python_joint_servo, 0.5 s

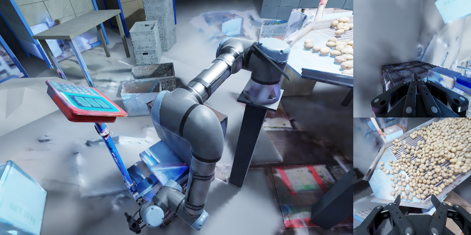R joints -71 -54 -112 -77 82 15, 379 -299 419, 47 1 -88, 4 -100 1, 88. L joints 83 -186 -69 -24 56 9, -555 599 -481, 19 54 -82, 17 80 57, 0. Camera -751 167 503, 60 45 -66, 54 -84 -8
right.servo_j([-1.238, -0.949, -1.960, -1.340, 1.430, 0.259])
right.gripper.move(0.088)
left.servo_j([1.455, -3.241, -1.206, -0.418, 0.974, 0.162])
left.gripper.move(0.000)

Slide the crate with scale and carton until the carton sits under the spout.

left.servo_j([1.459, -3.286, -1.203, -0.373, 0.972, 0.164])
